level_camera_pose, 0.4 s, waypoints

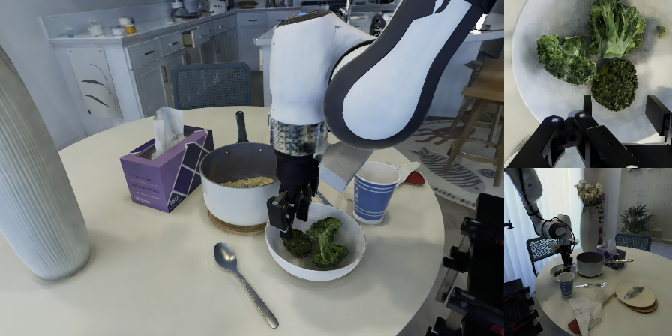R 65 370 412, 1 100 1, -60 1 -80, 58. Camera 435, -2 51 86, 100 3 0
R516593353501600501440501420058

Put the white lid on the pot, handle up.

R520561384501600501441502420058
